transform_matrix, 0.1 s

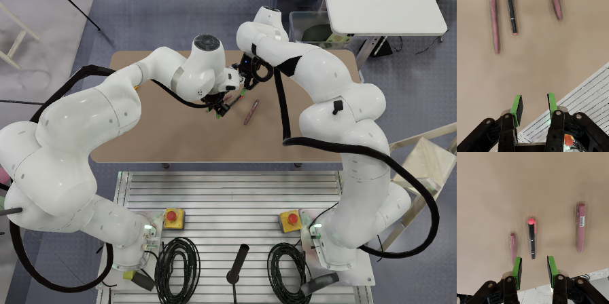R 567 -35 72, -34 31 -89, -67 -74 0, 35. L 394 63 172, 1 0 -100, -66 -75 -1, 36. Camera -146 5 1041, 40 1 -92, 0 -100 -1
right matrix: 0.655 -0.674 -0.341 0.567 -0.596 -0.738 0.315 -0.035 -0.464 -0.003 -0.886 0.072; gripper: 0.035
left matrix: 0.750 -0.661 0.008 0.394 -0.661 -0.750 0.002 0.063 0.004 -0.007 -1.000 0.172; gripper: 0.036

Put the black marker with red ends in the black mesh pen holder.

right matrix: 0.653 -0.673 -0.346 0.570 -0.594 -0.739 0.318 -0.033 -0.470 -0.002 -0.883 0.069
left matrix: 0.751 -0.661 0.003 0.392 -0.661 -0.751 0.001 0.065 0.001 -0.003 -1.000 0.171
